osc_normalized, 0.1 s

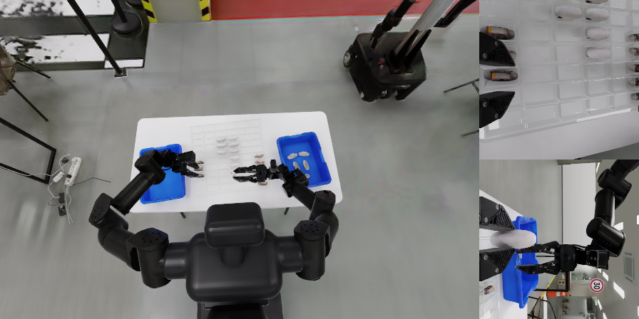R 383 -14 164, -1 100 1, 100 1 0, 22. L 433 193 108, 0 -47 -88, -100 3 -1, 33. Camera 6 -22 1328, 37 -2 -93, -5 -100 0

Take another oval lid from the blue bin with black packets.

[0.000, 0.000, 0.000, 0.000, 0.000, 0.000, 1.00, 0.008, -0.003, -0.052, 0.097, -0.007, -0.007, 0.36]
